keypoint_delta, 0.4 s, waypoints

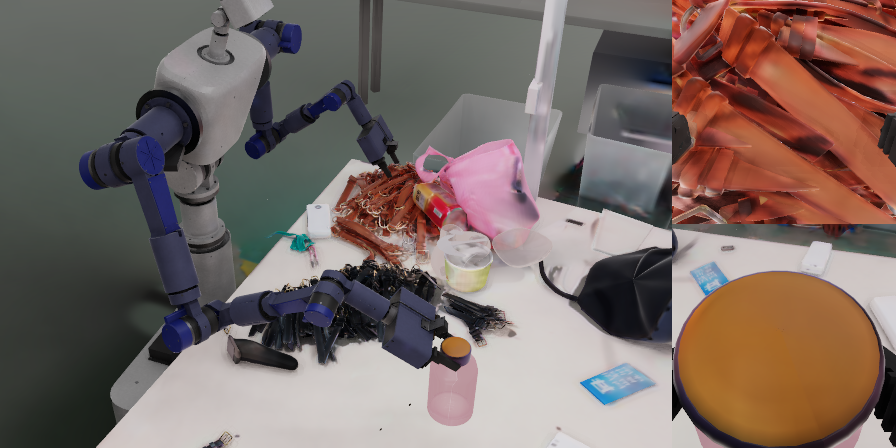R 232 1053 1088, 84 53 -14, -17 0 -99, 60. L 173 1180 2038, 50 85 -16, -31 0 -95, 82. Camera 1301, 0 56 83, 100 0 0

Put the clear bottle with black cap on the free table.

R487537435500500466494499499 L499502501501500500501500500
